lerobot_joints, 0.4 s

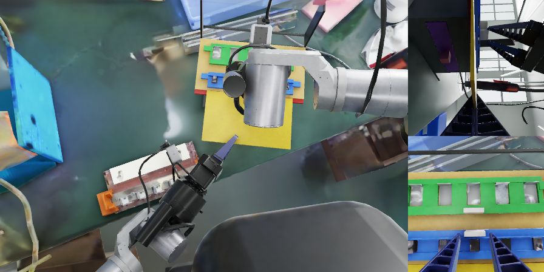R joints -77 -46 73 -102 -47 82 3, 474 -132 148, 51 -13 -85, -25 -97 0, 37. L joints -6 25 -52 -89 29 -24 15, 332 -65 109, 71 -70 0, 0 0 100, 3. Camera 152 36 919, 24 -4 -97, -15 -99 0
{"right_j1.pos": -76.6, "right_j2.pos": -45.9, "right_j3.pos": 72.5, "right_j4.pos": -102.2, "right_j5.pos": -46.8, "right_j6.pos": 81.9, "right_j7.pos": 3.3, "right_grip.pos": 36, "left_j1.pos": -6.3, "left_j2.pos": 25.3, "left_j3.pos": -52.4, "left_j4.pos": -88.7, "left_j5.pos": 28.8, "left_j6.pos": -23.8, "left_j7.pos": 14.7, "left_grip.pos": 3}

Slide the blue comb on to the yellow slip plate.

{"right_j1.pos": -76.1, "right_j2.pos": -45.5, "right_j3.pos": 72.9, "right_j4.pos": -101.0, "right_j5.pos": -46.2, "right_j6.pos": 80.9, "right_j7.pos": 2.9, "right_grip.pos": 22, "left_j1.pos": -6.4, "left_j2.pos": 25.2, "left_j3.pos": -52.5, "left_j4.pos": -88.4, "left_j5.pos": 28.8, "left_j6.pos": -24.0, "left_j7.pos": 14.7, "left_grip.pos": 0}
